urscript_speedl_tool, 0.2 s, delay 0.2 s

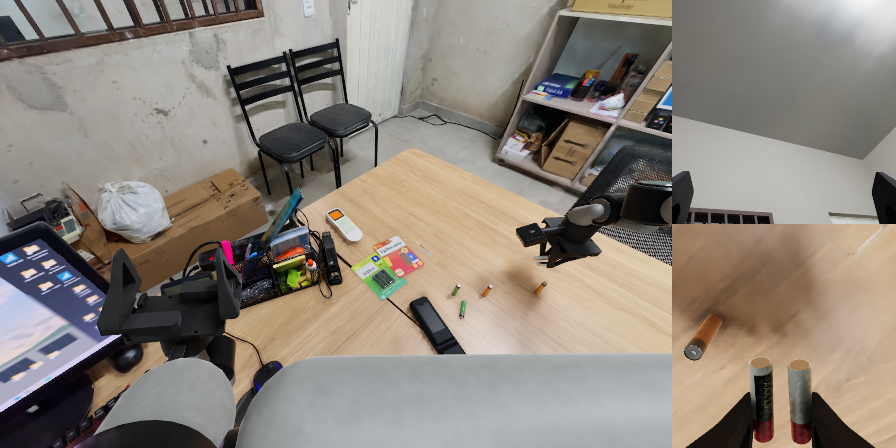R 491 529 389, 0 100 1, -2 -1 100, 27. L -180 230 175, 18 -95 26, 95 23 19, 89. Base. Camera 602, -2 72 70, 100 2 0

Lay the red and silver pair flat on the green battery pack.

speedl(in_tool([0.151, -0.019, -0.011, 0.03, 0.01, -0.27]), a=5) # right
rq_move(208) # right
speedl(in_tool([0.000, 0.000, 0.000, 0.00, 0.00, 0.00]), a=5) # left
rq_move(3) # left
set_base([0.000, 0.000, 0.00])
